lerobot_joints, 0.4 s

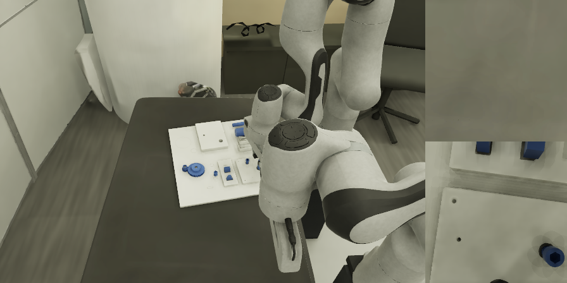R joints -5 6 10 -173 -34 180 67, 276 -175 69, 2 2 -100, 29 -96 -1, 28. L joints -1 -37 -1 -160 1 119 44, 318 245 304, -6 3 -100, -1 -100 -3, 77. Camera 469 584 919, -3 -71 -71, -100 4 0
{"right_j1.pos": -5.3, "right_j2.pos": 5.8, "right_j3.pos": 9.5, "right_j4.pos": -173.2, "right_j5.pos": -34.0, "right_j6.pos": 179.8, "right_j7.pos": 66.7, "right_grip.pos": 36, "left_j1.pos": -0.7, "left_j2.pos": -37.2, "left_j3.pos": -0.8, "left_j4.pos": -159.6, "left_j5.pos": 0.9, "left_j6.pos": 118.9, "left_j7.pos": 44.1, "left_grip.pos": 99}

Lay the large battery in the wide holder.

{"right_j1.pos": -13.9, "right_j2.pos": 1.6, "right_j3.pos": 17.8, "right_j4.pos": -175.5, "right_j5.pos": -33.4, "right_j6.pos": 177.2, "right_j7.pos": 64.4, "right_grip.pos": 36, "left_j1.pos": -0.7, "left_j2.pos": -37.2, "left_j3.pos": -0.8, "left_j4.pos": -159.6, "left_j5.pos": 0.9, "left_j6.pos": 118.9, "left_j7.pos": 44.1, "left_grip.pos": 99}
